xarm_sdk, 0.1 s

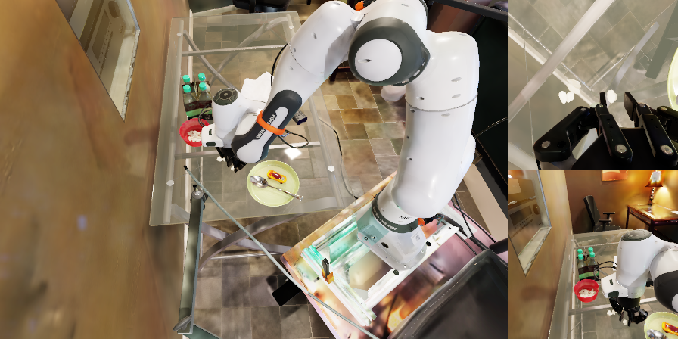R 456 279 22, 0 0 -100, -96 -29 0, 30. Camera -49 527 898, 44 -29 -85, -56 -83 0
arm.set_servo_cartesian([456.2, 278.5, 22.0, -179.9, 0.1, -73.4])
arm.set_gripper_position(295)

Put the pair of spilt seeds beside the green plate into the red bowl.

arm.set_servo_cartesian([456.8, 279.4, 14.2, -180.1, 0.0, -73.5])
